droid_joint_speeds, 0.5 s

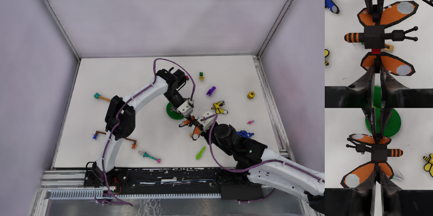R joints 57 38 29 -22 20 -1, 183 -131 165, 73 50 -47, 63 -75 19, 8. L joints -43 128 115 -76 55 103, 249 -82 139, -55 -61 -57, -62 76 -20, 8. Camera -150 17 968, 48 2 -88, -1 -100 -3

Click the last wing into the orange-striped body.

[0.01, 0.00, 0.00, 0.00, 0.01, 0.00, 1.00, -0.01, 0.00, 0.00, 0.01, -0.01, -0.04, 1.00]
